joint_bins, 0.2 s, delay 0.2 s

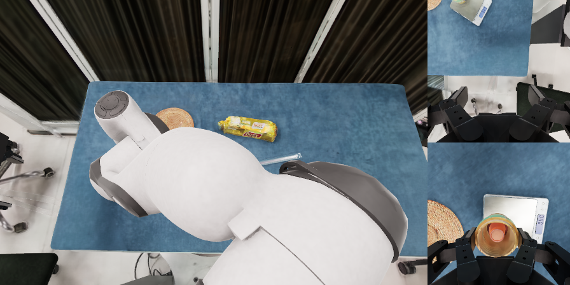R joints 43 28 0 -115 -1 142 119, 442 163 79, 0 -1 -100, -87 49 -1, 54. L joints 10 -39 13 -153 8 114 61, 313 388 312, 1 -1 -100, -100 0 -1, 85. Camera 176 -30 851, 38 0 -92, 0 -100 0

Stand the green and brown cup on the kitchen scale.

128 130 128 127 129 130 128 119 128 128 128 128 128 128 128 255
